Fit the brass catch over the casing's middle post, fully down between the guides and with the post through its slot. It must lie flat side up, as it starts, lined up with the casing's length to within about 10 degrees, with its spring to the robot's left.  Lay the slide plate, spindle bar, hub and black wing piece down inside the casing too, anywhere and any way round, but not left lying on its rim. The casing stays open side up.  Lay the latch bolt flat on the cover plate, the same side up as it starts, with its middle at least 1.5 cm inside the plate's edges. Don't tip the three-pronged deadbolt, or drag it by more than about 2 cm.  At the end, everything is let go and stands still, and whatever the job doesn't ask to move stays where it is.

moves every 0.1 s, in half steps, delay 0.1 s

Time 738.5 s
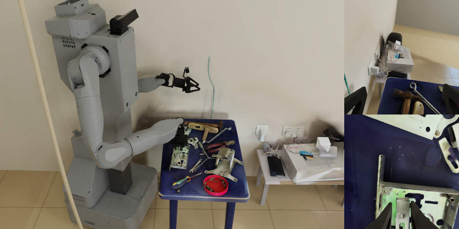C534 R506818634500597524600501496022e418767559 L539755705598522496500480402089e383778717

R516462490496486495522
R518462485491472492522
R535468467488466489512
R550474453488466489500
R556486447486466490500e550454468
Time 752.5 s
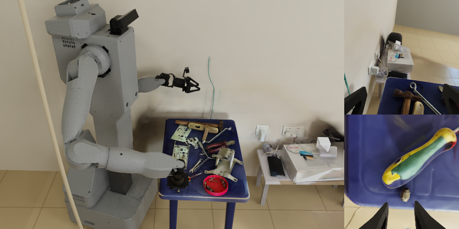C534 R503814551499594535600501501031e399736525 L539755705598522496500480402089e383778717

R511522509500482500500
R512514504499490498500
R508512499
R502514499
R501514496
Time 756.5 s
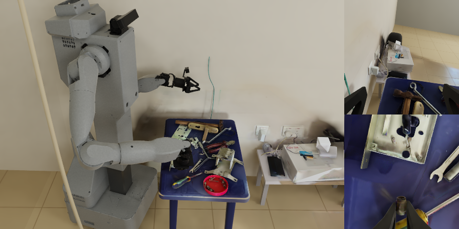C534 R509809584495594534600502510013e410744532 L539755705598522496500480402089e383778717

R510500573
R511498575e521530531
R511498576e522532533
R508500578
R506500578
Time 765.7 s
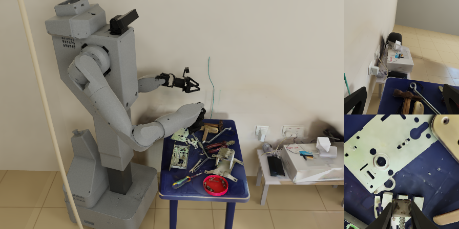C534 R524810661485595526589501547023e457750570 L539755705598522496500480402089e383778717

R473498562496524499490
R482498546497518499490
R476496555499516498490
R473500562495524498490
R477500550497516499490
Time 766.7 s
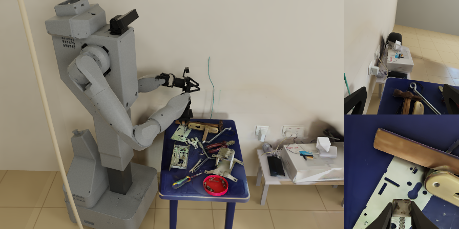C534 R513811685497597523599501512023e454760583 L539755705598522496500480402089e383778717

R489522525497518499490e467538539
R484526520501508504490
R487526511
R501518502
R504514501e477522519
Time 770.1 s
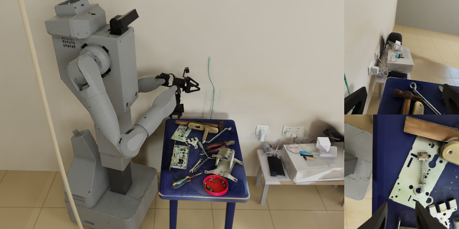C534 R501794674500598521600499502034e438768578 L539755705598522496500480402089e383778717

hold
hold
hold
hold
hold
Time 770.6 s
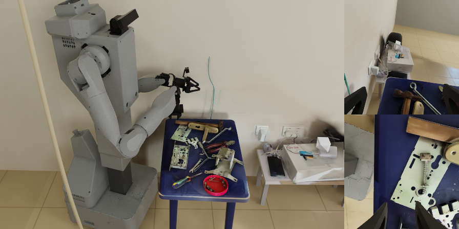C534 R500795674500598521600500502034e438768578 L539755705598522496500480402089e383778717

hold
hold
hold
hold
hold
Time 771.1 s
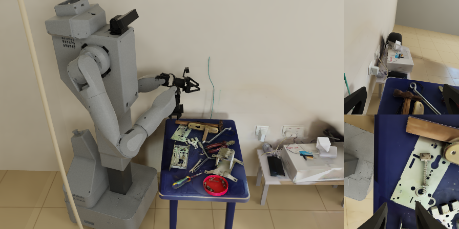C534 R500795674500598521600500502034e438768578 L539755705598522496500480402089e383778717

hold
hold
hold
hold
hold
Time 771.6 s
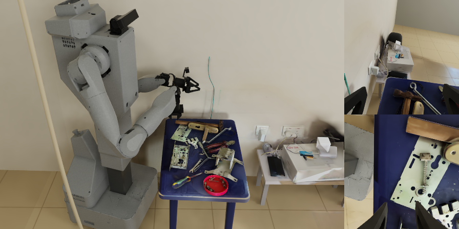C534 R500795674500598521600500502034e438768578 L539755705598522496500480402089e383778717

done
